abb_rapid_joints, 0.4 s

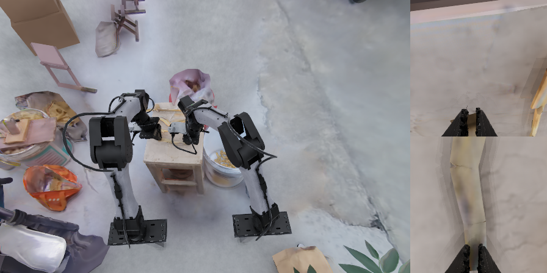R joints 31 126 94 -51 -13 -50, 362 37 15, -1 26 -96, 99 -14 -5, 9. L joints -2 122 91 -63 17 -79, 382 167 31, -8 -29 -95, 97 -23 -1, 9. Camera -126 -10 874, 51 -3 -86, -6 -100 0
T_ROB_R: MoveAbsJ [31.3,125.9,94.4,-50.7,-13.4,-49.8], vmax, fine, tool0;
T_ROB_R: g_MoveTo 8.6;
T_ROB_L: MoveAbsJ [-2.1,122.2,91.3,-63.1,16.9,-78.9], vmax, fine, tool0;
T_ROB_L: g_MoveTo 8.6;

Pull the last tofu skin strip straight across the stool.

T_ROB_R: MoveAbsJ [31.0,123.9,93.1,-49.1,-12.0,-48.6], vmax, fine, tool0;
T_ROB_R: g_MoveTo 0.0;
T_ROB_L: MoveAbsJ [-0.9,122.9,91.4,-62.3,16.9,-79.2], vmax, fine, tool0;
T_ROB_L: g_MoveTo 0.0;
